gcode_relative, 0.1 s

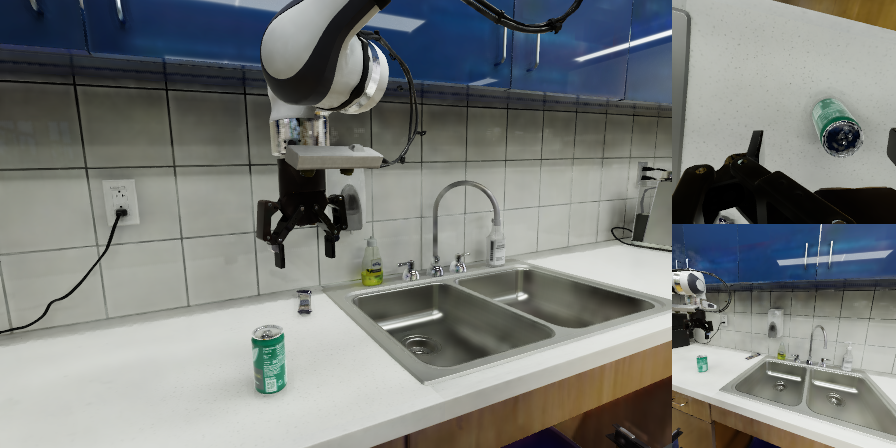R 460 280 230, 0 -1 -100, -22 98 -1, 87. Camera -40 431 367, 92 -37 -14, -38 -92 -3

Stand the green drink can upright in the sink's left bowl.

G91 G1 X7.7 Y12.0 Z-12.2
